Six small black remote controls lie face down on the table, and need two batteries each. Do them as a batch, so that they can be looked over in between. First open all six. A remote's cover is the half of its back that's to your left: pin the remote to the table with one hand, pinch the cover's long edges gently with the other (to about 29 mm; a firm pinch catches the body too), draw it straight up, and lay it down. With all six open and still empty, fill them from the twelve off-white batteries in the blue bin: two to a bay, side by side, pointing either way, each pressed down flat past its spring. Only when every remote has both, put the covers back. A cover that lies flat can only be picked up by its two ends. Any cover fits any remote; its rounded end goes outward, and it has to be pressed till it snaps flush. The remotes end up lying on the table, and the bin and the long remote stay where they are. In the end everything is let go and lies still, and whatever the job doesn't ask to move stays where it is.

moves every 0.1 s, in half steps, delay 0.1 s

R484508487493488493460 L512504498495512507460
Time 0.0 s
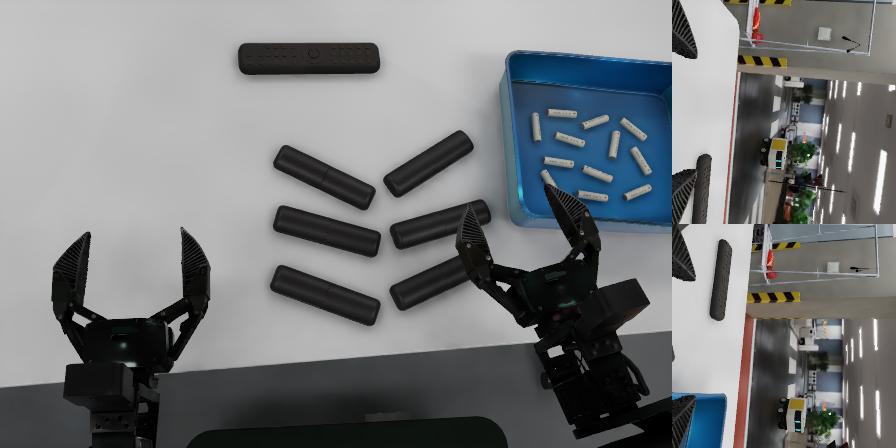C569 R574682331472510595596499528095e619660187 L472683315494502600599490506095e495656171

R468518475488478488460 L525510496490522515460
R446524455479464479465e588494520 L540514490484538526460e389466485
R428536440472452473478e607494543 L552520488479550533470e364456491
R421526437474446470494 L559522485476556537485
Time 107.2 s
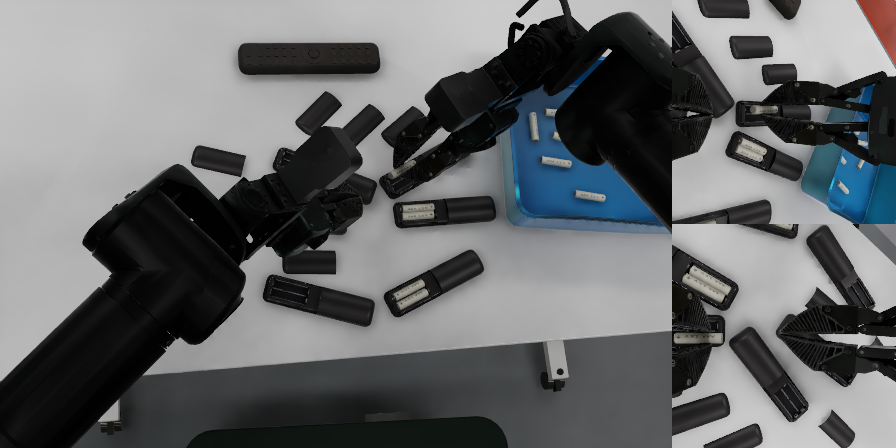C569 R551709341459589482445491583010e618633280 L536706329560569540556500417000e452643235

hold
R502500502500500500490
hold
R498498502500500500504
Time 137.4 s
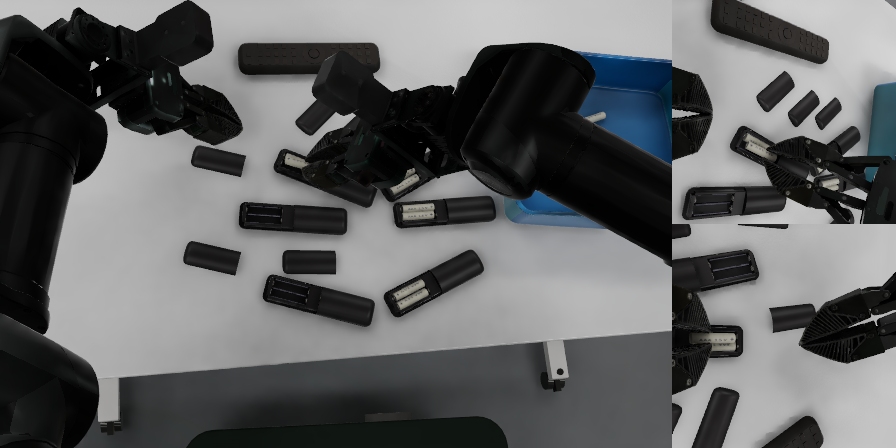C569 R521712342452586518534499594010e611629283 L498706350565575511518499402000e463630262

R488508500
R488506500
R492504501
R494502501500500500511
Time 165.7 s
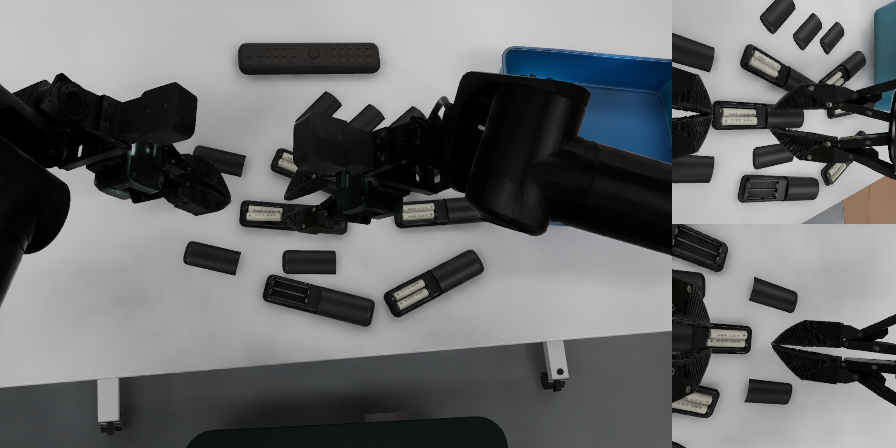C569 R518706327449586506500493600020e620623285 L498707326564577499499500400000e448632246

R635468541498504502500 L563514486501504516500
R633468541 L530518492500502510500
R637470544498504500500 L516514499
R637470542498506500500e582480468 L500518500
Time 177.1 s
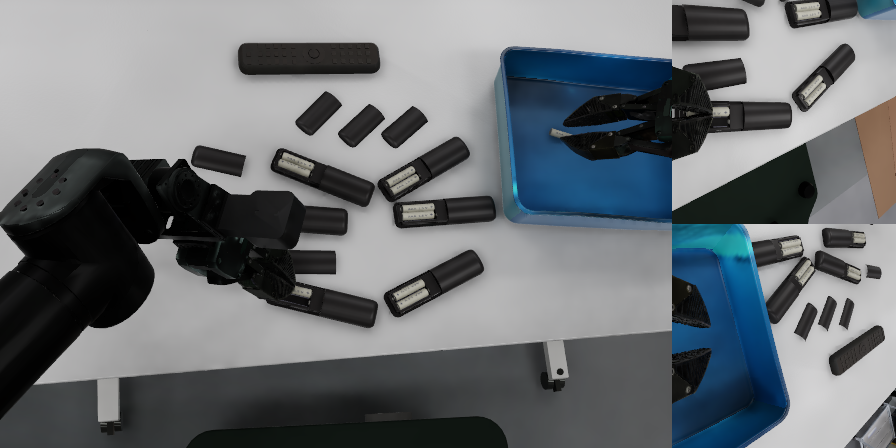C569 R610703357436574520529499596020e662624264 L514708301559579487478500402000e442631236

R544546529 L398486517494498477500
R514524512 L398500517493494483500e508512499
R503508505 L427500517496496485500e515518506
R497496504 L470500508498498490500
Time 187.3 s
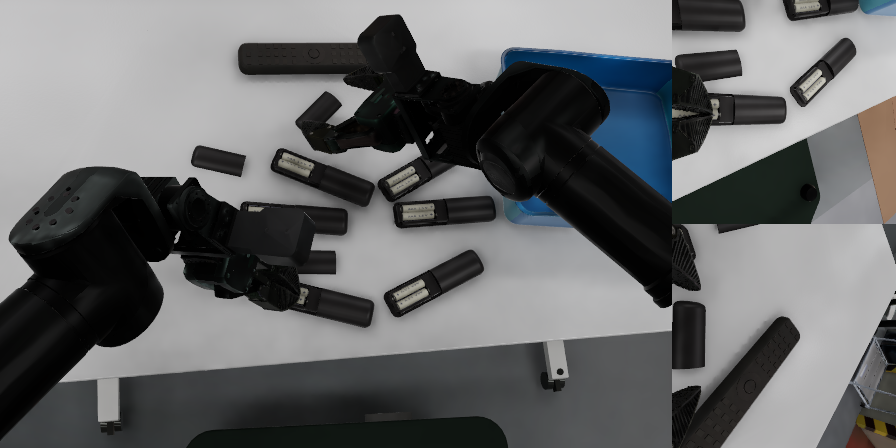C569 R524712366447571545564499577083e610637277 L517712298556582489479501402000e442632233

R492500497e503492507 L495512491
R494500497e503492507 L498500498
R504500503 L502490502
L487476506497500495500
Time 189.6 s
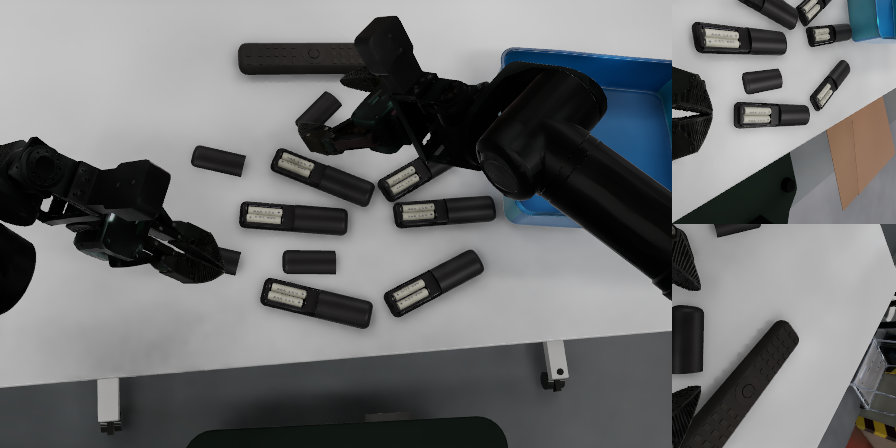C569 R523713366446571545564499577083e610635279 L495706304571569487482500402003e442632233

R501532496 L526502504498458502540
R495526491 L532504503497446504540
R495514493 L537504496495442505540
R495510493 L539506494493440505536
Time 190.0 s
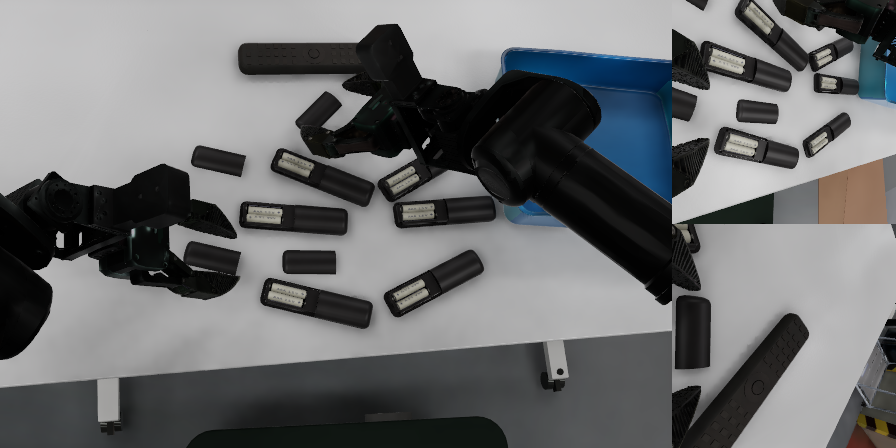C569 R524717367447571546564499577083e608636278 L501706308570570511517499401055e436628224

R495506495500500502476 L539506494495442505522
R495504493500500502476 L541504496495442505510
R495504493498500500480 L543502499495442503500
R496502497498500500491e499490508 L546502501495442503500e528554476
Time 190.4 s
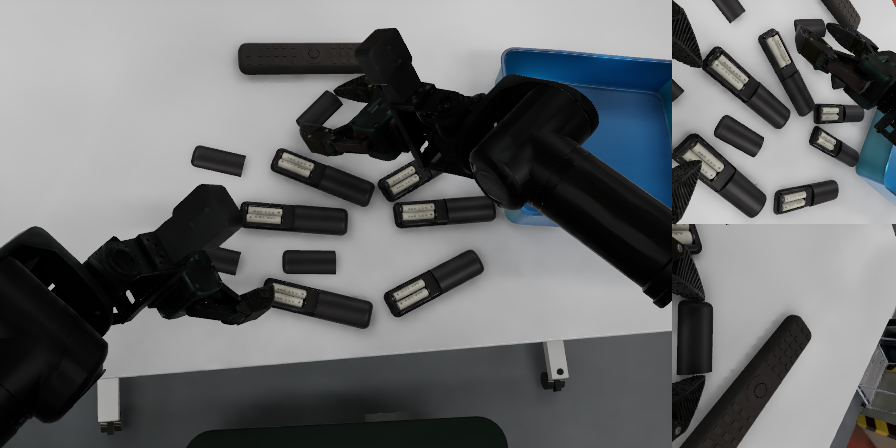C569 R523718367446571546564499577065e608636278 L508707310553574542564498423084e435628217

R498502498498500500495e501490508 L550504502495440503500e550584477
R502504498500498498495 L558500503498440500500
R504502501500500500495 L558502505498440500500
R498502498500500500505 L554506506496438499500
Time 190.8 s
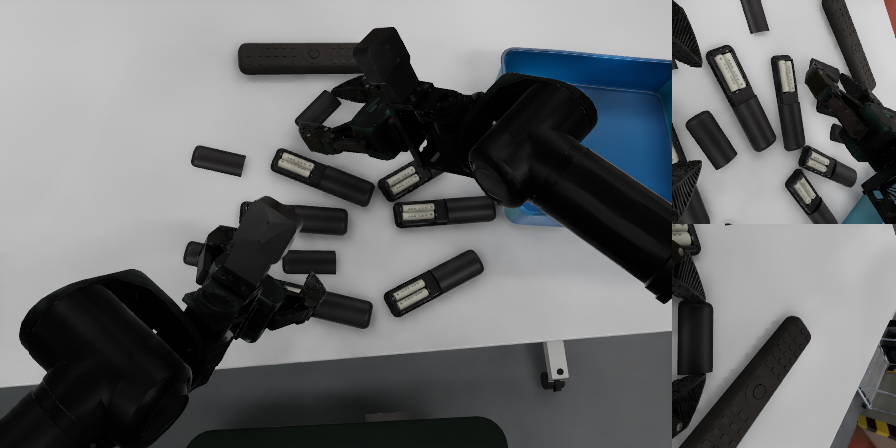C569 R523718367446571545564499577065e608635279 L514709312530577557589500454084e445641214

L548508503496442497500
L536514502496444499500
L524518500496456499500
L525516498496470497500
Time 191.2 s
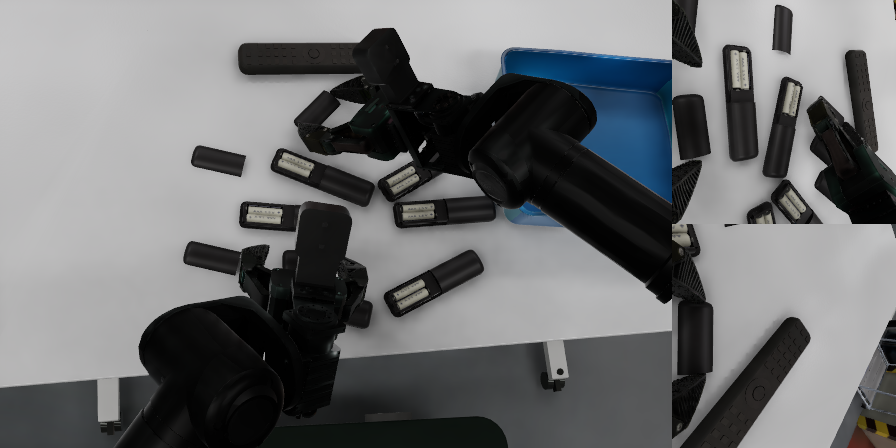C569 R523718366446571545564499577065e608635279 L521711313501578563600501497084e467659211

L509510497498484500500
L509504497
L500502498
hold
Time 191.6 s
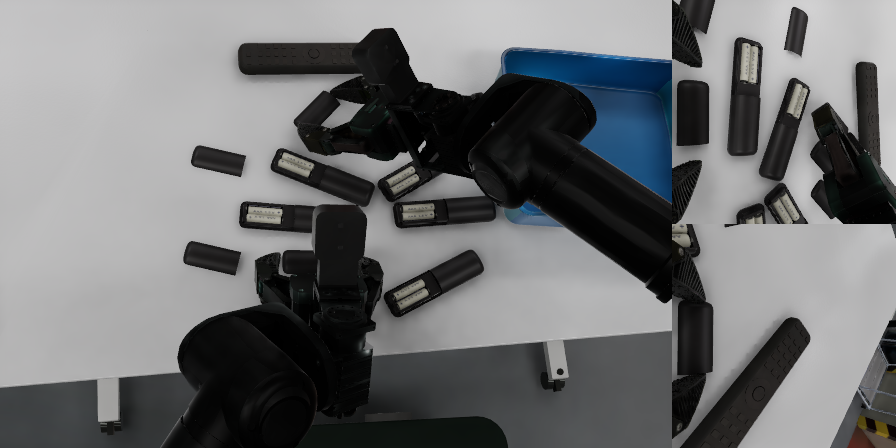C569 R523718366446571545564499577065e608635279 L523712313497578562600501504084e474662210

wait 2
R502478498 L498518500
R504454499 L498532500
R528438476502516502500 L499534496
R550434453503534505500 L501524496
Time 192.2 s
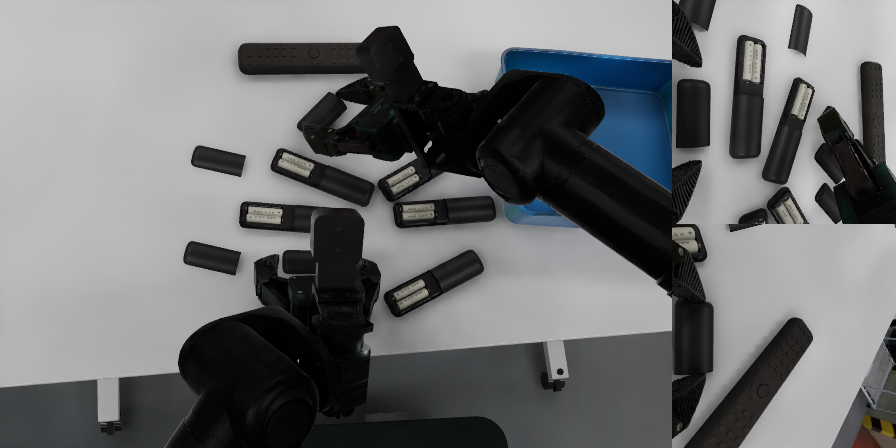C569 R526714365449572547566499575065e613636278 L522715313497578562600501504084e474662209

R567464419499542504500 L500514498
R573482408499546504500 L500508498
R578490405499546504500 L500504500500500500476
R582492405499548504500 L500502500500500500476
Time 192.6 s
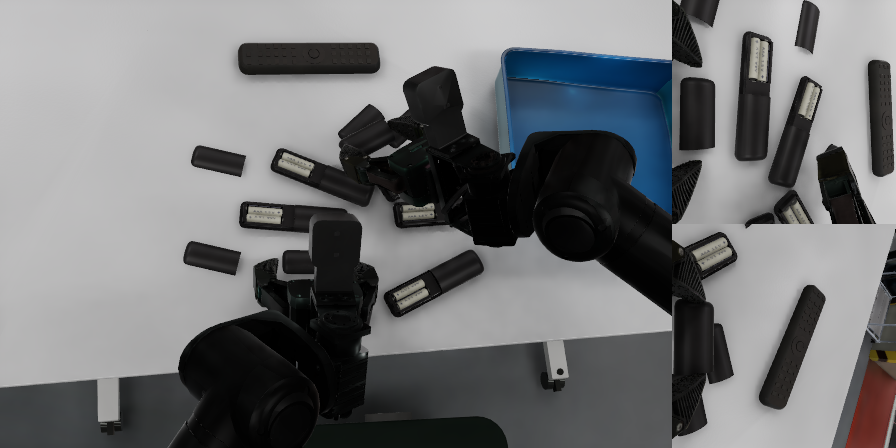C569 R544708348470572563589497546065e631647264 L522718313496578562600501504080e473662209

R576492415501544506500 L502502500500500500481
R570496418499538506500 L502500500500500500492
R549506443499532504500 L502502498500502500495
R525510468500524502500
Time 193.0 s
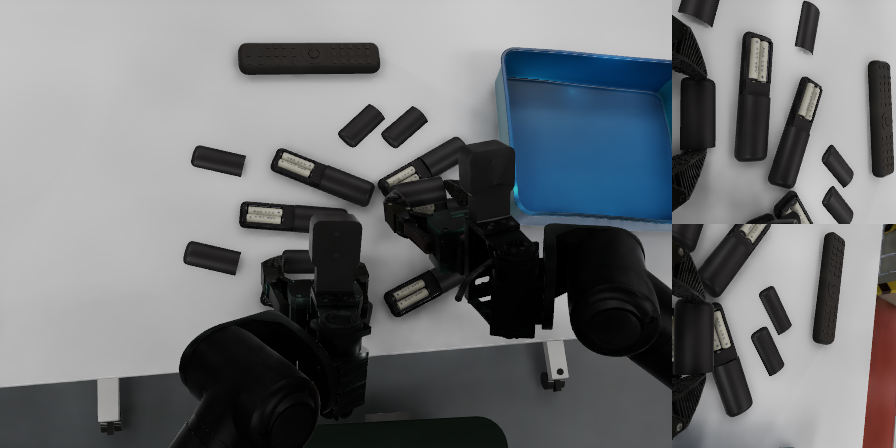C569 R558708335487572569598498521065e638655249 L522718313496578562600501504065e474662209

R506504487500512502500
R496494499e492508487 L500500498500500500506
R497490508e495506493
R495492505
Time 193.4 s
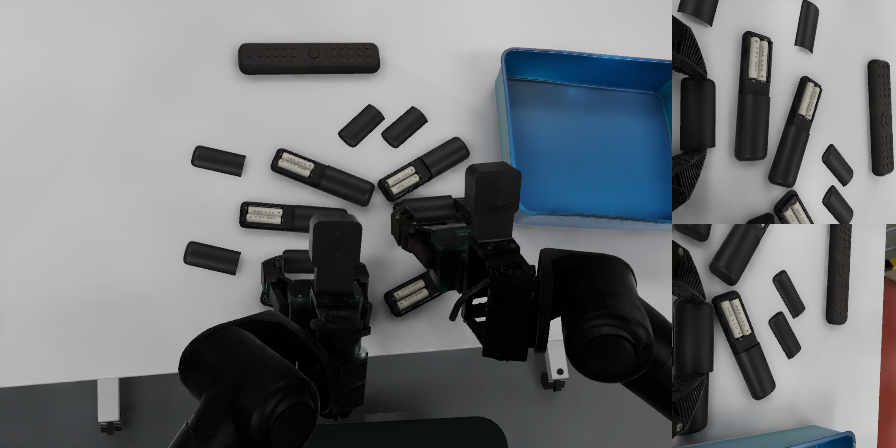C569 R560710331492572569599498514065e638657244 L522718313497578562600501504065e473662209

R495490505
R495490505
R497492504
R498496502
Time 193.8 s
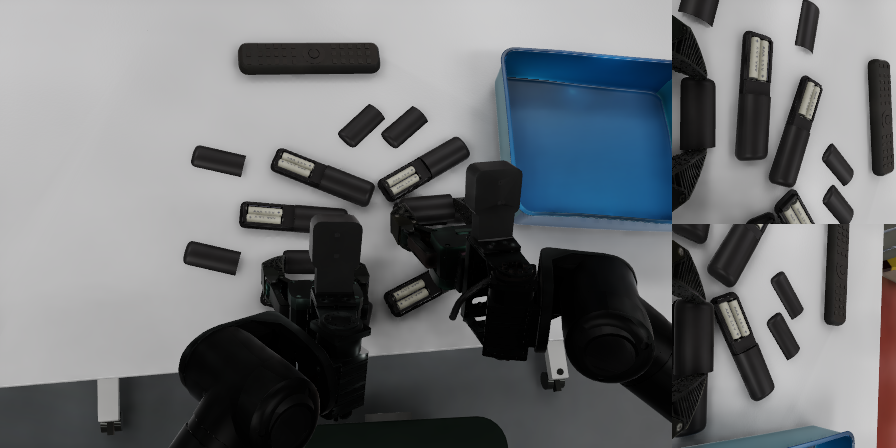C569 R560709332492572569599499514065e637658243 L522718313497578562600501504065e473662208

hold
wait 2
R498508500 L500474498
R496518501 L498448498
R498522498 L482438471502516498500
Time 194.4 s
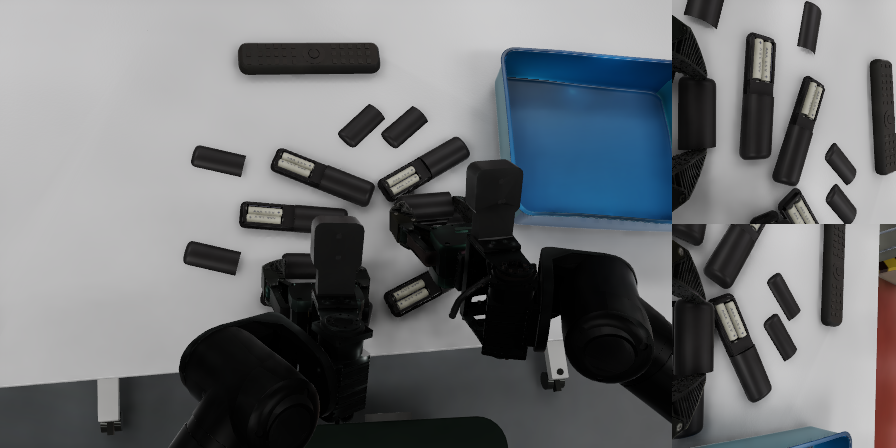C569 R559710332491571570599499513065e637658243 L522716311496579561600502504065e472661208

R501518496 L468444442502532498500
R500512498 L461480441501534504500
R500510498 L472504461501528504500
R500508500500502500514 L485510481500514502500
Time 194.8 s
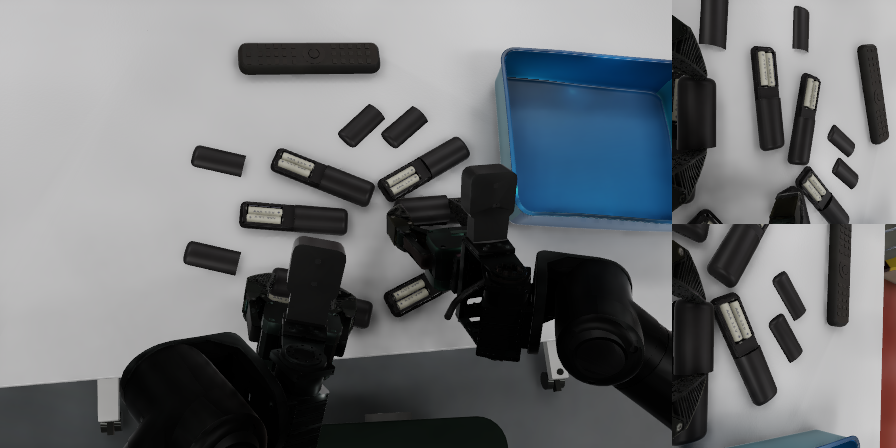C569 R559712332491571570599499513065e637658243 L519709302510578561599501484065e459654203

R500508500500502500510 L490500496
R500506500500500500508 L499494504
R500504498 L499494504
R502502498 L501494504
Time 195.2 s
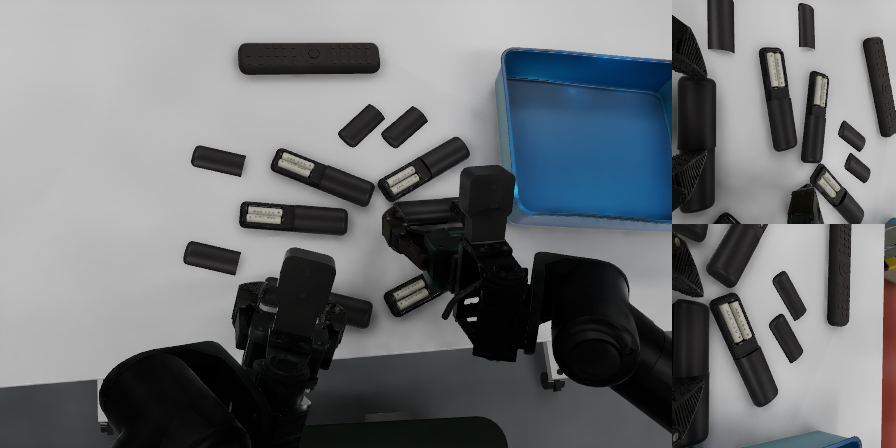C569 R559713332491571570599500513074e636658243 L517710300511579560598502480065e455651202

R502504498 L501494504
R504502499 L501496504
R504502501 L499496504
L500498502
hold
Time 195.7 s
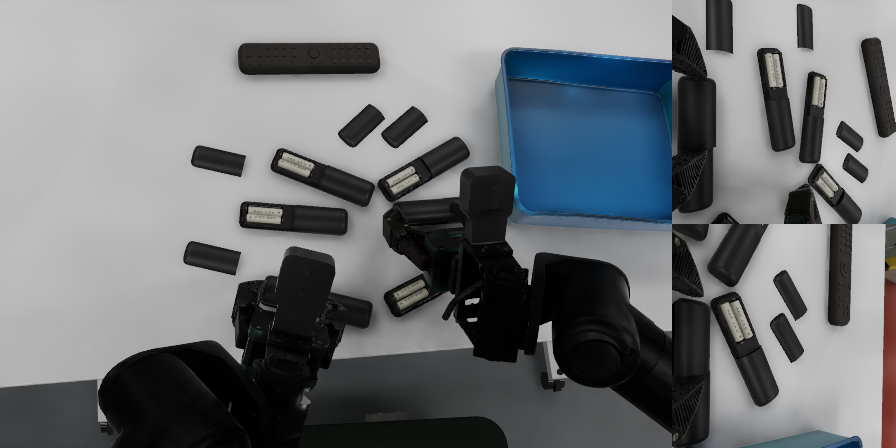C569 R559713332492571570599499513074e636658243 L517709300511579561598501480065e455651202

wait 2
R495486507498494500500 L502510500
R490470513498490498500 L502518502
R469466556498472498509 L500522498
R446478585496454497509 L498518498
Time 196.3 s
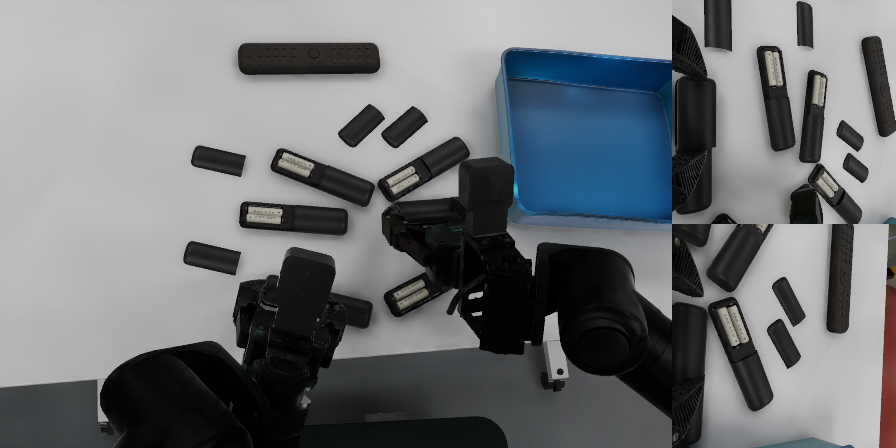C569 R555711334484574566597499525075e636654250 L517711301512578561598501480065e455651202

R447482609497448495508 L500514498
R443486608497446495500 L499512496
R445490603497450495500 L500508498500500500514
R453496596497456493500 L500508500500500502510
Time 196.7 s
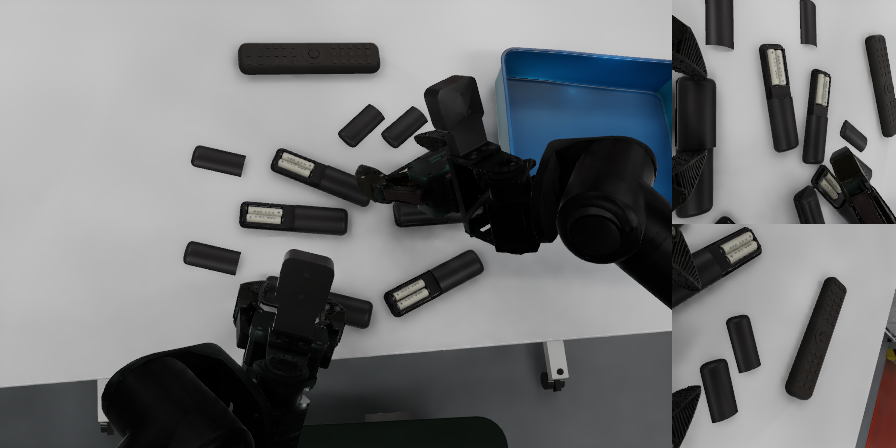C569 R543710354461576551580501560083e630643269 L517713301512578562598501480066e455651202

R470506564499466494500 L498508498498500502508
R486512538501476496500 L498504500
R496514514498488498500
R499504506 L496502499
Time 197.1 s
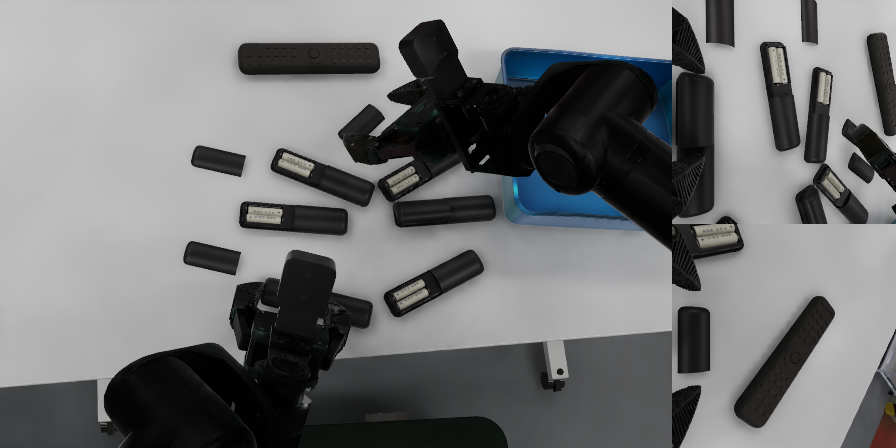C569 R539713362454578543568500573083e623634279 L518713301512578561598501480074e456652202

R495496503 L496502499
R496498501
R494498501
R494496499
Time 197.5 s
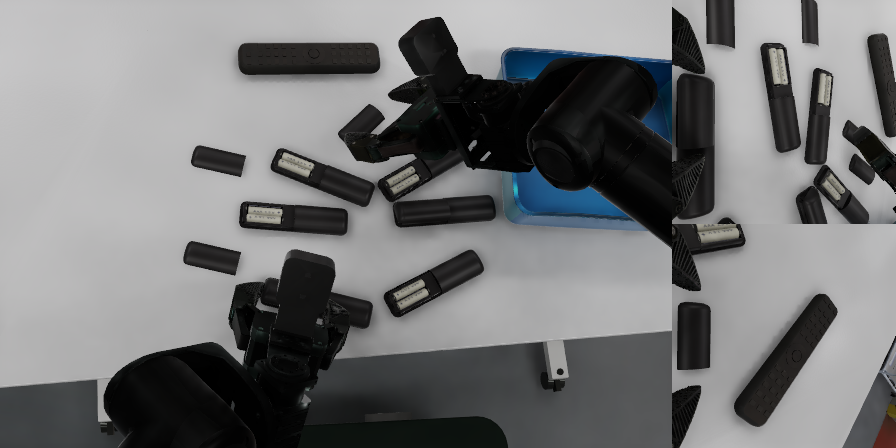C569 R539713362454578542568500573083e622633279 L517714301511579561598502480075e456652202

R496498499
hold
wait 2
R502514502 L491484505
R502528502 L482468509
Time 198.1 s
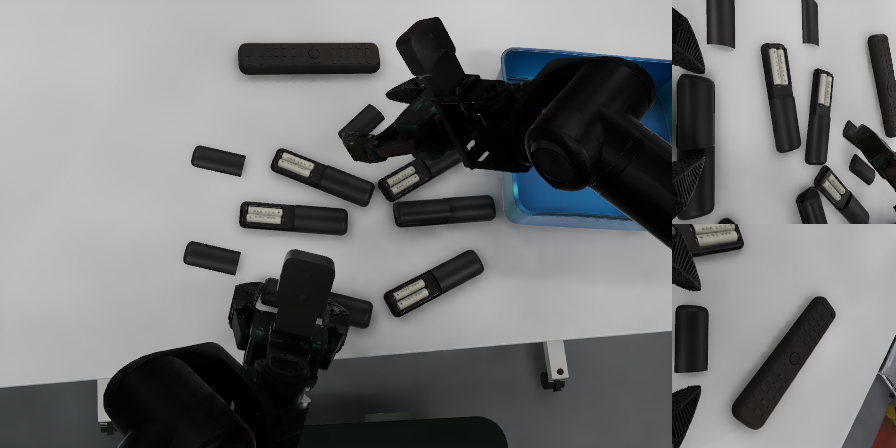C569 R538713363454578542568500574083e622633279 L517713301511579560598501480075e455651202

R501532496 L444468532502498498509
R499528492 L412480547502498498509
R499516494 L393496550502498502507
R499512496 L400502545
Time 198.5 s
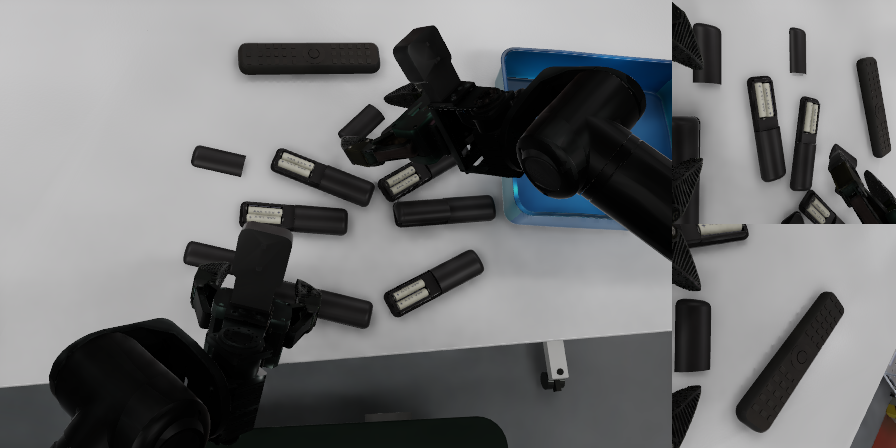C569 R538718363454578543568499573083e620634279 L503709308512579561598500480083e449646204

R498506498500500500476 L426512533
R499506496500500500476 L450522523502496502500
R501504496500500500480 L481518507
R501502496500500500491 L496508499
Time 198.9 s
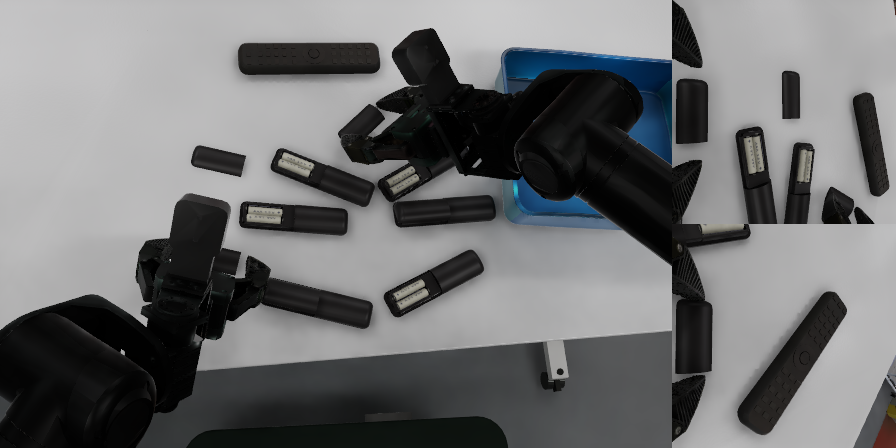C569 R538718363454578543568499574065e620635279 L492712313510578561598501482083e445642205

R502504498500500500495 L504502499
R502504498500500500495 L504500499
R502504498500500500495
R502502498498500500505
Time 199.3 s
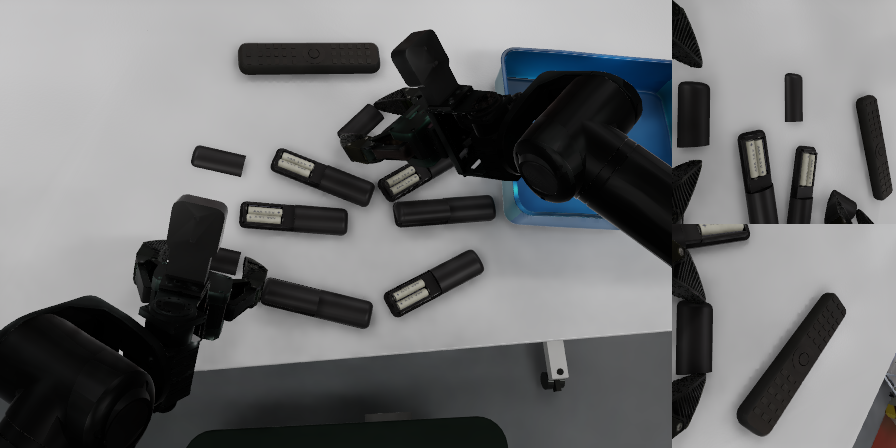C569 R538718363454578543568499574065e620635278 L492712313510578561598501482083e445642205

hold
hold
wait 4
R500480498 L500516500
R503456496 L500530500
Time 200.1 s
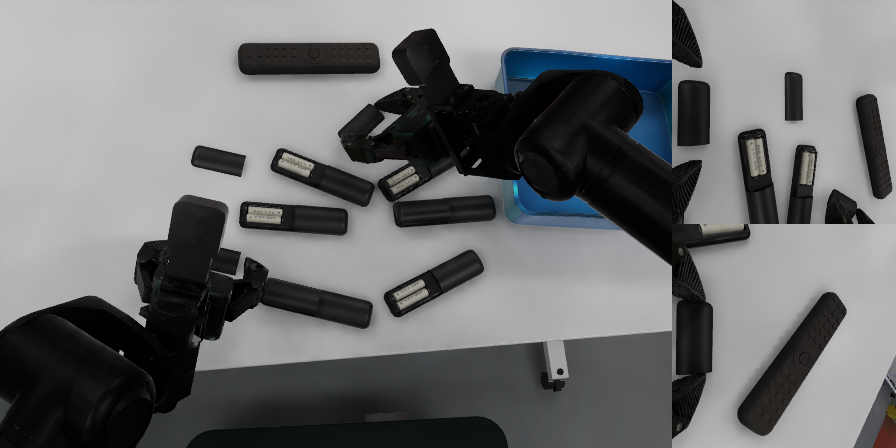C569 R538718362455579541568500574065e622635278 L493713313511578562598501482083e445642205

R524440473504512501500 L498534498
R544434450506522501500 L498526498
R553464421502522502500 L496514499
R553480419499522504500 L496508501
